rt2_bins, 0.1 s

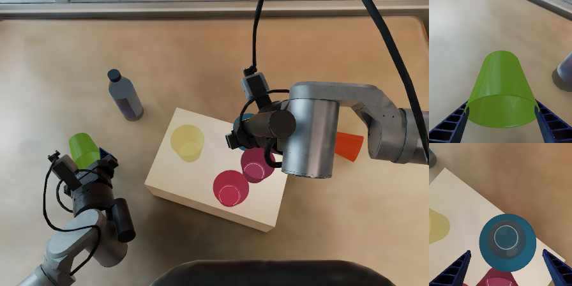R 433 -87 232, 47 17 -86, 34 -94 0, 88. L 421 338 80, 79 40 -46, 53 -82 20, 78. Camera 147 3 850, 38 -1 -93, -2 -100 0

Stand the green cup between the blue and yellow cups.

0 132 127 129 134 131 119 37 128 128 128 128 128 128 163
